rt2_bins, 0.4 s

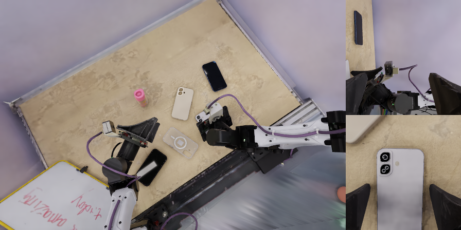R 208 -141 22, 71 -1 -71, -1 -100 0, 89. L 304 63 205, 55 -84 -1, 1 0 100, 90. Camera 185 62 837, 17 -11 -98, -54 -84 0

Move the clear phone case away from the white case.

0 127 127 146 127 129 129 1 128 128 128 128 128 128 0
